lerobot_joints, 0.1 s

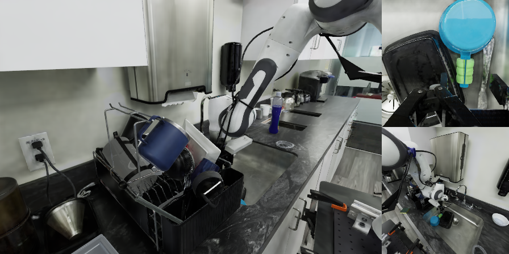R joints -26 39 16 -120 -20 149 14, 528 -79 -6, -12 2 -99, 20 98 0, 58. Camera 241 564 472, 54 -77 -34, -82 -57 -1
{"j1.pos": -26.3, "j2.pos": 39.3, "j3.pos": 15.9, "j4.pos": -119.9, "j5.pos": -19.6, "j6.pos": 148.8, "j7.pos": 14.4, "grip.pos": 67}

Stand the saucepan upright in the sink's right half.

{"j1.pos": -26.2, "j2.pos": 39.9, "j3.pos": 15.9, "j4.pos": -119.6, "j5.pos": -19.8, "j6.pos": 149.0, "j7.pos": 14.5, "grip.pos": 66}
